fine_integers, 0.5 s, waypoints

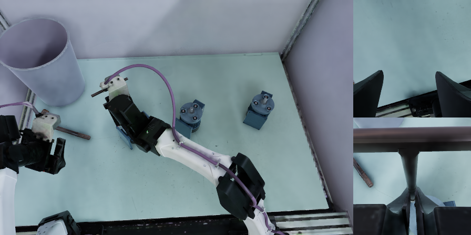R 376 179 209, 75 55 -38, 59 -81 -1, 7. L 199 355 175, 48 -12 -87, -25 -97 0, 70. Camera -41 -21 926, 47 0 -88, 4 -100 2
37642,17861,20931,-22405,-7185,-14956,693,19883,35473,17518,29527,-3700,7749,6953

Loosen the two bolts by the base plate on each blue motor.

37754,16890,18571,-23049,-5082,-16224,0,19865,35467,17504,29532,-3702,7737,7034
